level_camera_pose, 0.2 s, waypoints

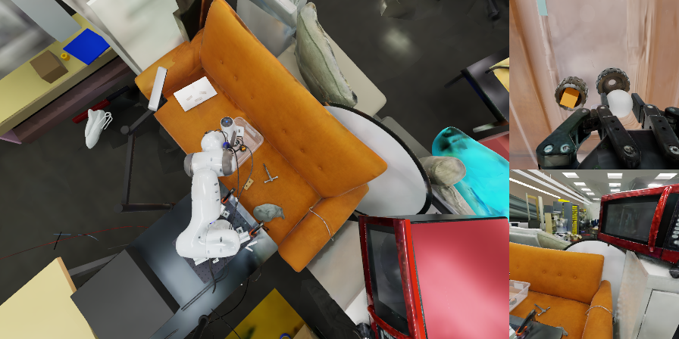R -152 1483 467, 2 100 0, -67 2 74, 34. Camera 1575, 0 99 17, 100 0 0
R462871367502600500433502574034

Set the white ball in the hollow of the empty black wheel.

R462878367502600500433501574000
